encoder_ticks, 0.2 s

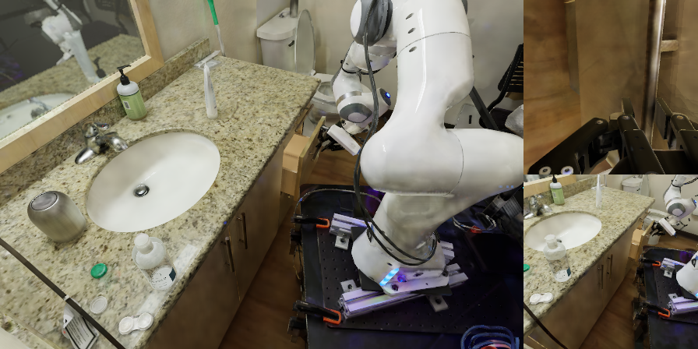R joints -87 54 -1 -108 84 150 -55, 584 75 -206, 21 49 -85, 32 78 53, 26. Camera -356 276 608, 68 4 -73, 6 -100 0
1058,2657,2039,823,2999,3759,1425,26

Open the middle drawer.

1056,2661,2041,827,3005,3762,1422,27
